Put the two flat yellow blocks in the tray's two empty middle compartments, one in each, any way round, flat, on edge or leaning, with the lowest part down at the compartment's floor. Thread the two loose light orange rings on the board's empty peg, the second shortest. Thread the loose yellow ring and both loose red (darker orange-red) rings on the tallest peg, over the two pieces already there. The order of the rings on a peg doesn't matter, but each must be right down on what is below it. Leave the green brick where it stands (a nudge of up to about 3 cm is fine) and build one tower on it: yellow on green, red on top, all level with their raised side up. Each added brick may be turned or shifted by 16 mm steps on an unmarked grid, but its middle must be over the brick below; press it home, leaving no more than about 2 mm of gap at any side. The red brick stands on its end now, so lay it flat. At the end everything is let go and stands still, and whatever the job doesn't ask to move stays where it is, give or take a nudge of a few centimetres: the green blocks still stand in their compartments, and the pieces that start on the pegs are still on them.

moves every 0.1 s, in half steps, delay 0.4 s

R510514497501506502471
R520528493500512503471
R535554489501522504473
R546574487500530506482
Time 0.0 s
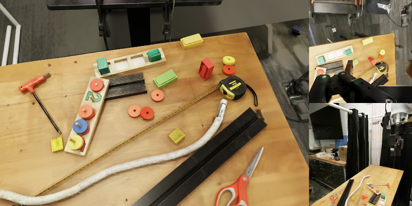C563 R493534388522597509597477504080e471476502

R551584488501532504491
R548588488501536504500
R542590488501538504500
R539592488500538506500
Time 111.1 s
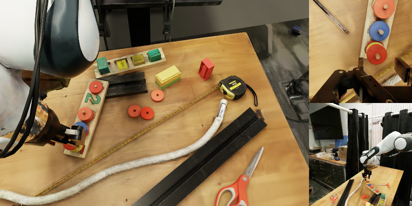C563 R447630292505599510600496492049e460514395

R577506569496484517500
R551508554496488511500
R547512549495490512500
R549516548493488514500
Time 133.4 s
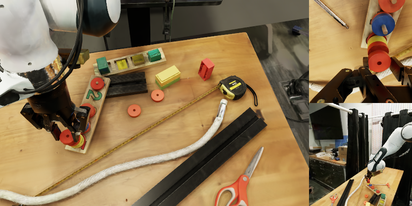C563 R447633295501596473599497490035e458501403

R503492497
R502496496
hold
hold
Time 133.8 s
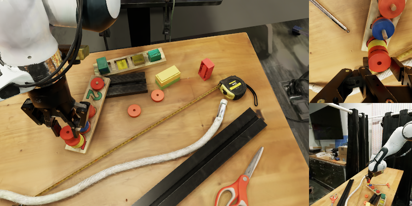C563 R447632297501596472600496491035e457499404

R499504498
R499504498
R499504498
R499504498
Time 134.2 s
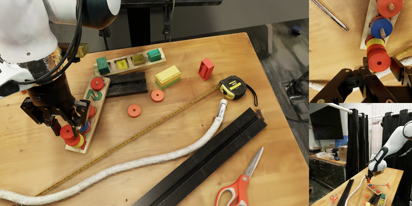C563 R447631297502596471600496492035e457499405

R499504498
R499504498
R499504498
R499504498
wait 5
R499498496
R499498496
R498498494
R499500493
R499500493
R499502496
R500502497
hold
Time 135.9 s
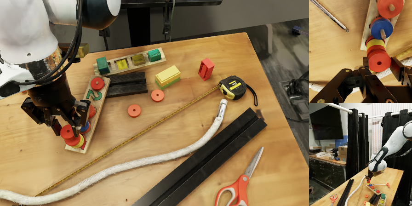C563 R447631297502596471600496492035e457499405

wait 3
R502500499
R502500499
R502502499
R502506499
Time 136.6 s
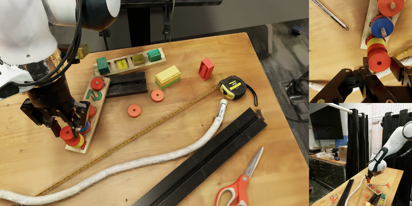C563 R447632296502596471600496492035e457499404

R502508499
R502508499
R500506497
R500506497
R499504496
R499504496
R499504496
R499504498
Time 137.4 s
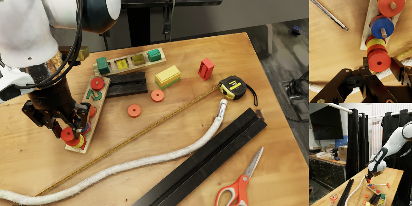C563 R447633296502596471600496492035e457500404

hold
hold
hold
hold
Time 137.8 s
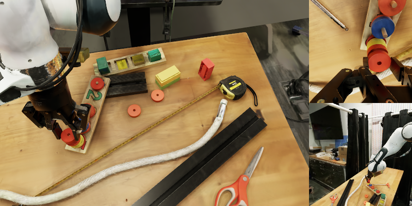C563 R447633296502596471600496492035e457501403

hold
R499504498508500501490
R500510500513500500490
R500512500524500498490
R500514500530500495490
R499510498533500496490
R497506497533502496490
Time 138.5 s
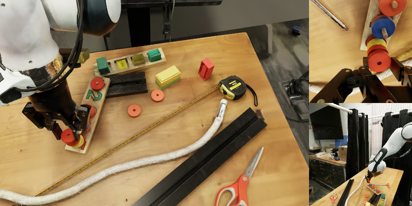C563 R447634296502596472600496492035e457501403

R499504498526502496490
R499504498516502497490
R498504501510504499490
R498504504507504499490
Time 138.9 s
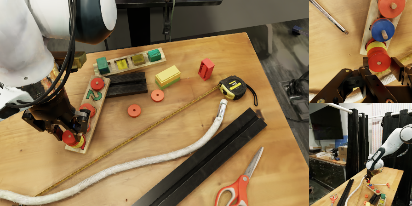C563 R447635296504599486600495493035e458504401

R498502507507504499490
R499500508507504499490
R498500507506504500490
R500500506
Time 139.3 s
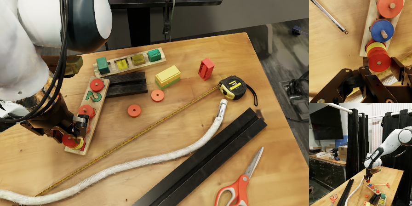C563 R447636295504599490600495493035e458506399

hold
hold
hold
hold
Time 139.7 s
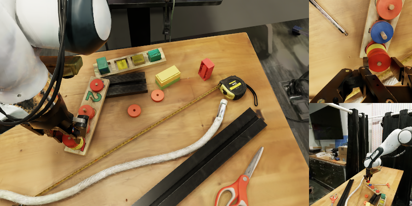C563 R447636295505600493600495492035e458507399

hold
R498500501500498500514
R498500501500498500514
R498500501500500500514
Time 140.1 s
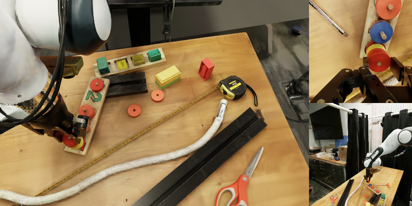C563 R448636296505600493599495491035e458507399

R498500501500500500510
hold
hold
hold
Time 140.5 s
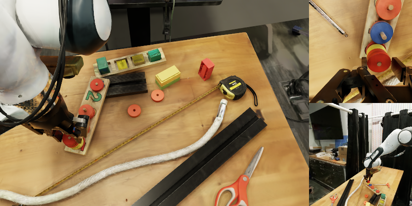C563 R448636296505600493599495491048e458507399

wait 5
R499484498
R499468498
R518442509501502502500
R535418523503506500500
R562428542504508502500
R582446559505508503500
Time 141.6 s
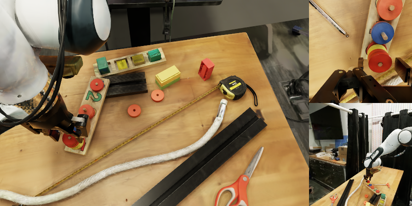C563 R447636296504600493599495491049e458506399

R589470571505508503500
R586494576505508503500
R579508574505508503500
R571514568501508504500
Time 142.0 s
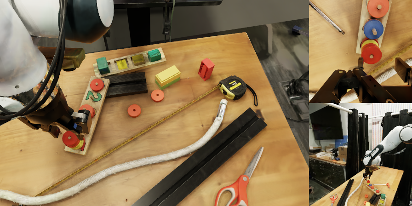C563 R453627297504600494599495488049e461502402

R566522562500508506500
R566528559498508504500
R564530556498508504500
R542518540497506503500
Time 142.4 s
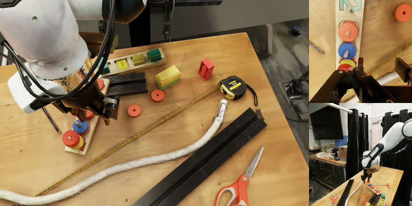C563 R466629306503600499599497484049e466497405

R532518531497504503500
R524518525495504504500
R523520520495504504500
R523522517495504504500
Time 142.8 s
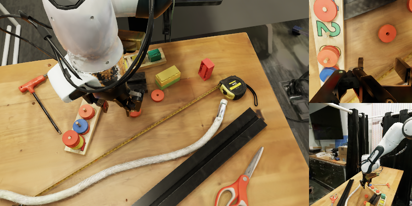C563 R477635314502600501598498480049e471496405

R522522513
R516518507
R510518502496502501500
R506520500
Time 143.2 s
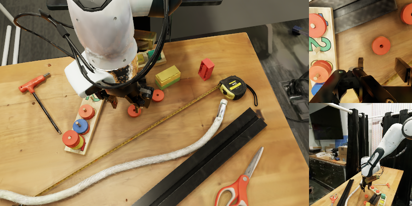C563 R480638317501600502598499478049e473496405

R503520497
R505522496496502501500
R505522496
R506516495
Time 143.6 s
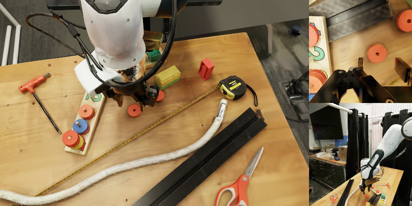C563 R482640319501600502597500477049e474497404

R505510493
R503504492
R502502490494502502500
R502500490494502502500
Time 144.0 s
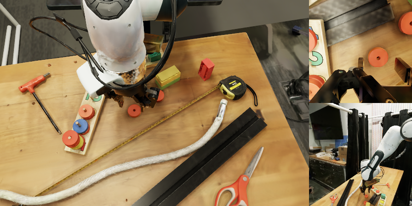C563 R482644320501600503597500476049e475498403

R502500490
R505502493
R503502497
hold
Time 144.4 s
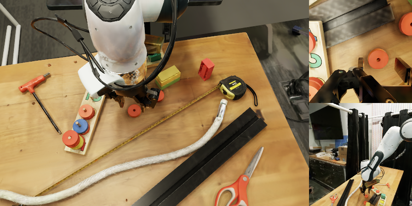C563 R482644320500600503597500476049e475498403

hold
hold
hold
hold
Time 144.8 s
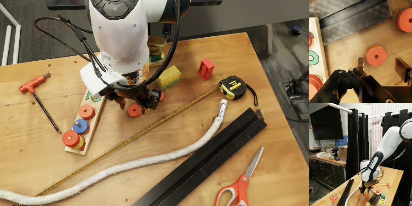C563 R483644319500600500597501476049e476498403

hold
R500508503
R500514503
R498520504
R500522503
R498522501
R499522498
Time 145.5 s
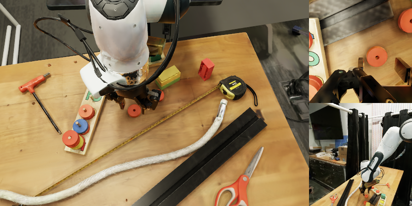C563 R483644319499600500597501475049e476499403

R499520498
R499514496
R500508494
R500504494
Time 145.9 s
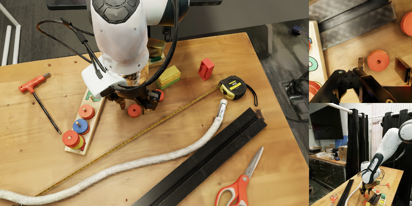C563 R483647320499600500597501475049e476500402

R499502493
R499502493
R499502493
R500502494
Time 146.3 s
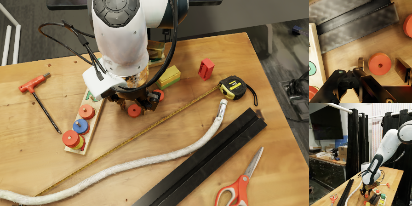C563 R483649320500600500597501475049e476501401

R500502494
R500502497502498499460
R500502497502498499460
R500500500502498499460
R500500503502498499461
R501500504502498499464
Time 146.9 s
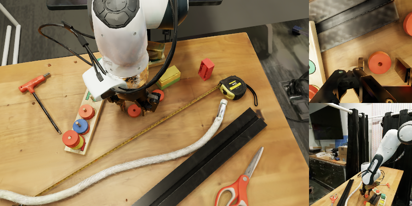C563 R483649320500600500597500475048e476501401

R501500504502498499464
R501500504502498499464
R501500504
R500500503
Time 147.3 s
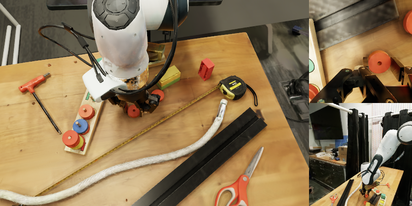C563 R483649319500600500597500475035e476502401

R500500503
R501500504
R501500504
R501500504
hold
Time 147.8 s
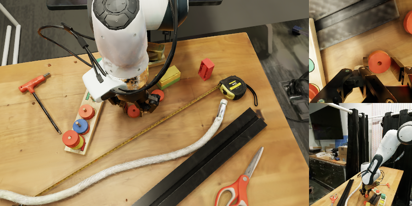C563 R483649319500600500597500476035e476502401

hold
hold
hold
R500484503
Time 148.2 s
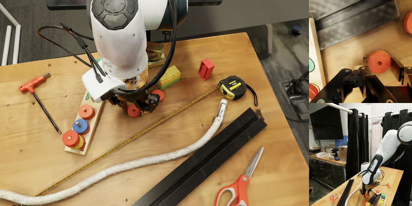C563 R483649319500600500597500476035e476501401

R500466503
R491430505497502500490
R481394503493502498490
R452370512489500496490
R426362524488500495490
R409390535488502495490
R404422542490502495490
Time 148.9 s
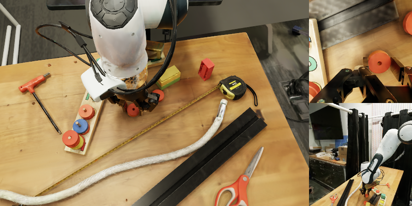C563 R482645319500600500597500476035e474498403

R413450543490502495490
R445470534492500497490
R461492522489500496490
R472508513487500498490
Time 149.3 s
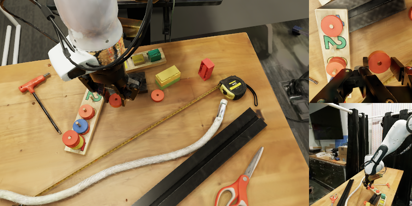C563 R471631319501600496597498476035e470490410

R475516508486502496490
R474518504487502498490
R476518500487502498490
R482514494489502499490
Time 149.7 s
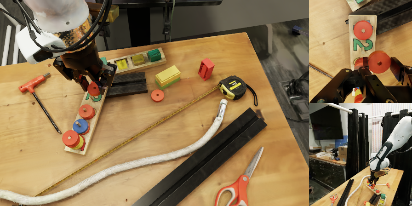C563 R460629325503600495597496477035e466487415

R489514491489502499490
R495512488489502499490
R500514487489502499490
R498514488489502499490
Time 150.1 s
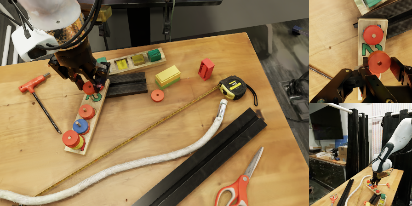C563 R456632327504600494597495477035e464487415

R498516488489504499490
R497512487489504499490
R497506487490504501490
R497500487492502499490
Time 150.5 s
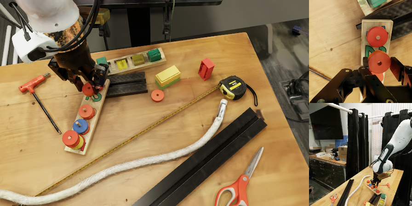C563 R455634328504600493597494477035e463488414

R497496487492502499490
R497494487490502501490
R497494487490502501490
R499496490493502501490
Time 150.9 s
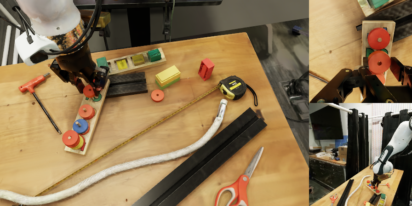C563 R455637328505600492597494477035e462489412

R499498496
hold
hold
hold
